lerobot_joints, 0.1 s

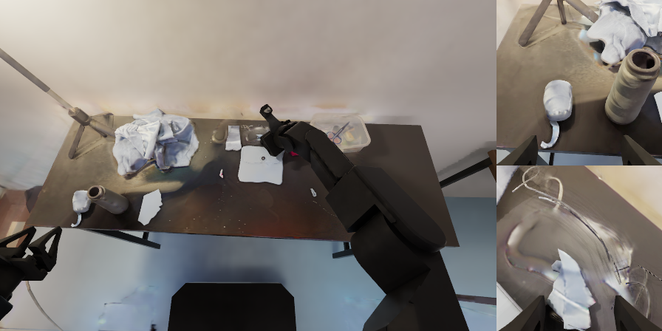R joints -55 22 67 -43 -54 20 34, 628 -147 14, 45 39 -80, 66 -76 1, 45. L joints -31 -44 7 129 40 22 -33, 308 357 149, 87 1 -50, 1 -100 0, 55. Camera 229 -97 659, 43 2 -90, 1 -100 -2
{"right_j1.pos": -54.6, "right_j2.pos": 21.7, "right_j3.pos": 66.6, "right_j4.pos": -43.3, "right_j5.pos": -54.1, "right_j6.pos": 20.1, "right_j7.pos": 34.4, "right_grip.pos": 45, "left_j1.pos": -31.2, "left_j2.pos": -44.1, "left_j3.pos": 6.8, "left_j4.pos": 129.2, "left_j5.pos": 39.5, "left_j6.pos": 22.1, "left_j7.pos": -32.6, "left_grip.pos": 55}

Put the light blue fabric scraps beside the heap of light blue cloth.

{"right_j1.pos": -54.5, "right_j2.pos": 20.7, "right_j3.pos": 66.7, "right_j4.pos": -42.6, "right_j5.pos": -54.0, "right_j6.pos": 20.3, "right_j7.pos": 34.6, "right_grip.pos": 40, "left_j1.pos": -31.2, "left_j2.pos": -44.1, "left_j3.pos": 6.8, "left_j4.pos": 129.2, "left_j5.pos": 39.5, "left_j6.pos": 22.1, "left_j7.pos": -32.6, "left_grip.pos": 56}
